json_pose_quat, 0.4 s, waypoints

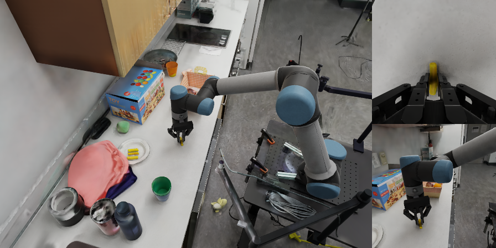R 624 257 217, -8 7 -99, 66 75 0, 12. Camera 141 890 1188, 39 -55 -73, -81 -58 0
{"arm": {"position": [0.624, 0.257, 0.217], "rotation": [0.050, -0.350, -0.935, -0.019], "gripper": 0.012}}

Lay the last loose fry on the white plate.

{"arm": {"position": [0.626, 0.254, 0.252], "rotation": [0.050, -0.349, -0.935, -0.019], "gripper": 0.000}}
